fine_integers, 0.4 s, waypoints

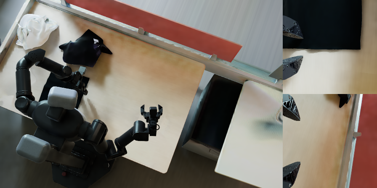R 368 -444 217, 73 32 -60, 38 -92 -3, 92. L 294 89 21, -12 -10 -99, 8 -99 9, 41. Camera -156 -583 2409, 25 10 -96, 38 -93 0
36791,-44400,21688,-26013,-4992,-12863,9240,29449,8885,2118,30378,1080,-1936,4055

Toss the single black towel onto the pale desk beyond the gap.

36791,-44400,21688,-26013,-4992,-12863,9240,29476,8778,3352,30323,1086,-1924,8170
